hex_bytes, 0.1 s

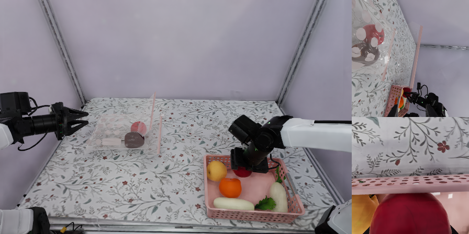R 235 588 411, -3 97 25, 99 6 -11, 67. L -318 427 502, 75 31 59, 24 -95 19, 29. Camera 668, -1 64 76, 100 1 0

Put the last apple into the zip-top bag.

8207F876C84683E81850A81A81A83784B80A81D7D3
